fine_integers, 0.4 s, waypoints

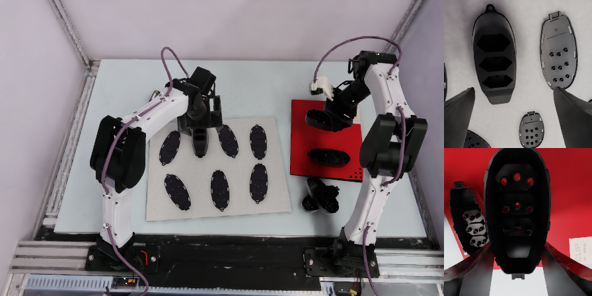R 408 -318 116, 1 40 -92, 96 -28 -11, 51. L 392 94 82, 32 -12 -94, 6 -99 15, 87. Camera -160 21 945, 49 1 -87, 2 -100 0
40835,-31806,11634,-22512,-16548,-3627,5107,39196,9387,8221,29628,1190,4848,8706

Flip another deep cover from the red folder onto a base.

38560,-21650,14822,-21131,-8866,-3844,988,38658,5478,14504,23668,2128,4333,8674
